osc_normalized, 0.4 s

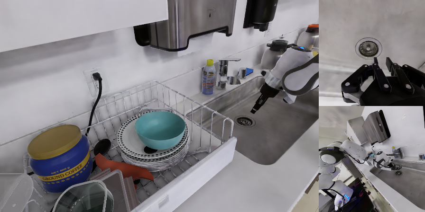R 639 -203 -36, 30 9 -95, -22 98 2, 29. Camera 294 617 519, 70 -47 -54, -60 -80 -9

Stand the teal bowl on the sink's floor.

[-0.177, 0.474, 0.465, 0.111, 0.091, -0.588, 0.24]
